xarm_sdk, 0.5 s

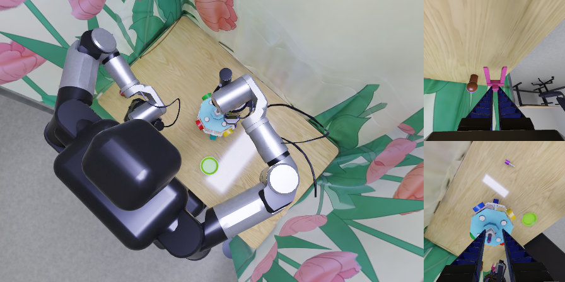R 378 -45 227, 9 -3 -100, -74 -67 -5, 39. L 114 294 77, -18 47 -87, -93 -36 1, 12. Camera 157 -153 1235, 9 8 -99, 68 -73 0
right.set_servo_cartesian([377.6, -44.8, 226.9, -177.0, -4.6, -48.3])
right.set_gripper_position(322)
left.set_servo_cartesian([113.7, 293.9, 76.9, 179.6, 30.1, -69.3])
left.set_gripper_position(95)

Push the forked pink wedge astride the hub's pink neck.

right.set_servo_cartesian([388.7, -78.3, 229.5, -176.0, -7.5, -37.7])
right.set_gripper_position(315)
left.set_servo_cartesian([142.8, 271.8, 132.1, 179.9, 29.9, -73.2])
left.set_gripper_position(0)
